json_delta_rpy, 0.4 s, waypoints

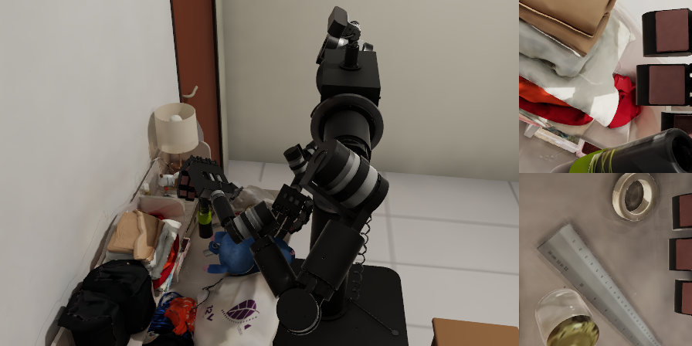R 190 18 47, -44 67 -60, 84 54 0, 56, tips -27 92 160, -26 148 175, -31 170 150, -28 191 124. L 453 235 367, -15 -78 -61, -95 27 -11, 25, tips -21 -99 156, -29 -138 154, -41 -139 116, -40 -158 90. Camera 78 1552 1392, 11 -82 -56, -99 -14 0

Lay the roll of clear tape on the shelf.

{"right": {"position": {"x": 19.0, "y": 5.4, "z": -30.1}, "rotation": {"roll": -1.0, "pitch": -7.4, "yaw": -0.2}, "grip": 0.47, "thumb": {"thumb_x": 0.1, "thumb_y": 0.2, "thumb_z": -0.4}, "index": {"index_x": 0.8, "index_y": -0.7, "index_z": -0.7}, "middle": {"middle_x": -0.5, "middle_y": -0.7, "middle_z": -0.6}, "ring": {"ring_x": -0.3, "ring_y": -0.4, "ring_z": -0.3}}, "left": {"position": {"x": 0.2, "y": 0.2, "z": 0.2}, "rotation": {"roll": 0.1, "pitch": 0.0, "yaw": 0.0}, "grip": 0.19, "thumb": {"thumb_x": 0.2, "thumb_y": 0.1, "thumb_z": 0.3}, "index": {"index_x": 0.1, "index_y": -0.5, "index_z": 0.4}, "middle": {"middle_x": -0.2, "middle_y": 0.6, "middle_z": -0.4}, "ring": {"ring_x": -0.1, "ring_y": 0.3, "ring_z": -0.2}}}
